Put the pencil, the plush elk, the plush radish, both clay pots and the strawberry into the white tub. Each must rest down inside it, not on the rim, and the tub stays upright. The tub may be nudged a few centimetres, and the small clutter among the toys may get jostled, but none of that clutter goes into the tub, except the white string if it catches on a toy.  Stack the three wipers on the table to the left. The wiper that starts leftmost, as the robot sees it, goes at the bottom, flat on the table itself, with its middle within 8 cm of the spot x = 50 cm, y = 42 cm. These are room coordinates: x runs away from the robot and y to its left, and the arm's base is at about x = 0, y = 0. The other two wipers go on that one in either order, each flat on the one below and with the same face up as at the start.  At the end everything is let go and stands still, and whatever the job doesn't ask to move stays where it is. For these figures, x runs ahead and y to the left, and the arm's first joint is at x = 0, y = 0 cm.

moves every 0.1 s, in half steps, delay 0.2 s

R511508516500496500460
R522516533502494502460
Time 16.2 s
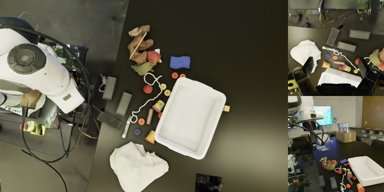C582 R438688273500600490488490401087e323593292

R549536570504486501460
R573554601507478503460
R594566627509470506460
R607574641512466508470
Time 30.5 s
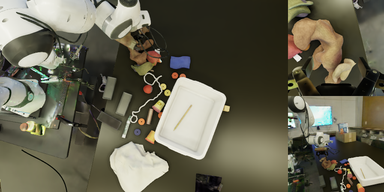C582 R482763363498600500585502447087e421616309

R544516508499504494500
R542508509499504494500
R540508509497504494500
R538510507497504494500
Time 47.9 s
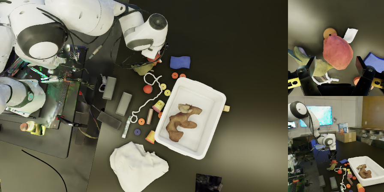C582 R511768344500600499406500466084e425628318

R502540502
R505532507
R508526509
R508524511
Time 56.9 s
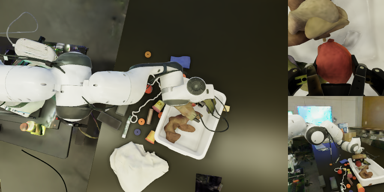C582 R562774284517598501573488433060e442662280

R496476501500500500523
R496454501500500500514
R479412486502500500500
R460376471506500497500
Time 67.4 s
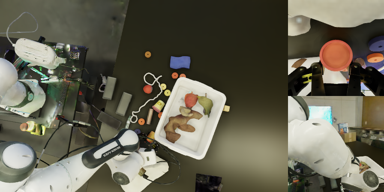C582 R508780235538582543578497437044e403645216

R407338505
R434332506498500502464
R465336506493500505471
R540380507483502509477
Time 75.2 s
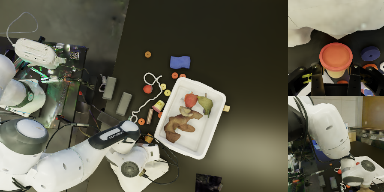C582 R503783232521594528578501437044e413635228

R449328479
R439300477
R489314484488500502490
R542340494480502502490
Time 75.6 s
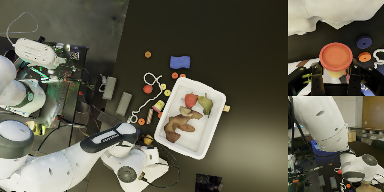C582 R502769230523593529578501437044e408628228

R605394509474506501490
R654438521469508499490
R684472517465510500490
R698490507463512499490
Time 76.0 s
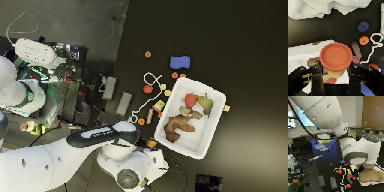C582 R511746229524595520578494438044e407616238

R707510497465512496490
R712526490465512496490
R686572482471512495490
R665612478477510496490
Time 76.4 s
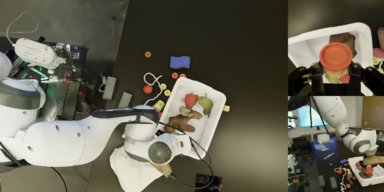C582 R534745233524597505576484437044e421622249

R620640476483508495490
R586652472489506496490
R562630472493506493490
R553602476493506493490
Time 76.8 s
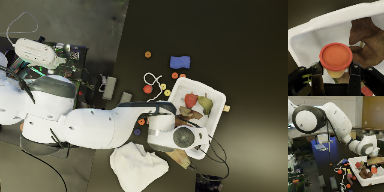C582 R552761234523597495575479437044e434643256

R547562481493504493490
R547536487493502493490
R542510494495502493490
R536494496495500495490
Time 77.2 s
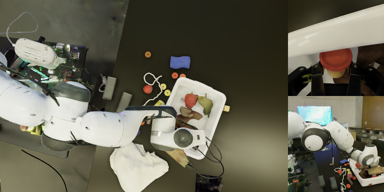C582 R555780231523597494574479436044e438662256

R526490499495500497490
R522490500
R521490502
R519490503
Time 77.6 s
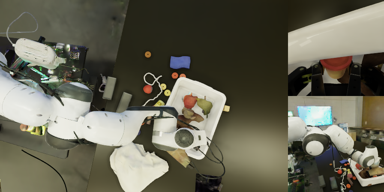C582 R557781230524597494573477436044e438667257

R516490501
R510492500
R506494497
R501498496
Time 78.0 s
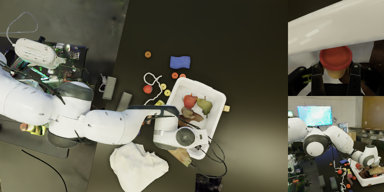C582 R559780231525596493573476437044e438668258

hold
hold
hold
hold
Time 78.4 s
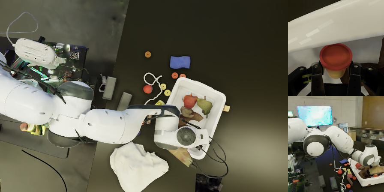C582 R560780230526596492574475437044e438669258

hold
hold
hold
hold
hold
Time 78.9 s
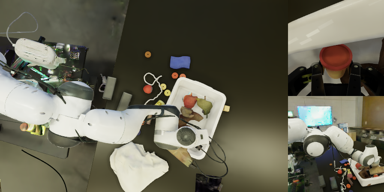C582 R559780230525596492573475437044e438669258

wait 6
R498498502500500500518
R498498502500500500518
R498498502500500500518
R498498502500500500511
hold
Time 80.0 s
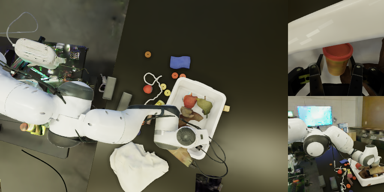C582 R559780230525596492573475436056e438669258

hold
hold
hold
hold
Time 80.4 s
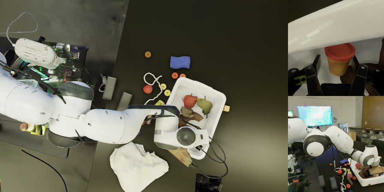C582 R559780230525596492573475436062e438669258

hold
hold
hold
R498480500
R496460501
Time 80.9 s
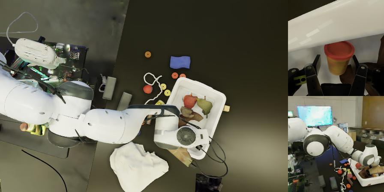C582 R559780231525596492573475436062e438668258

R487412504500502498500
R477372510502506500500
R442358539507532495500
R408360565513556492500
